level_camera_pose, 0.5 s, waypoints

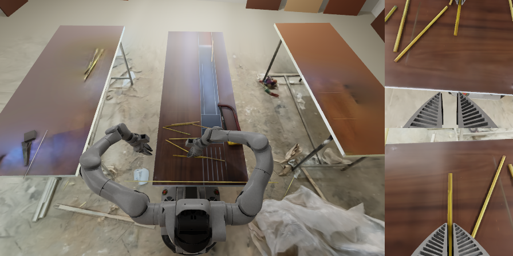R -5 1328 676, -42 91 4, 6 -1 100, 6. L -281 1304 688, 42 91 3, 8 -1 -100, 25. Camera 1380, 1 82 57, 100 -2 0
R499832419458591504506499600006 L430826422542591503508499400025

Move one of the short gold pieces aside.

R494836416459591503507500600000 L430826422542591503508499400026
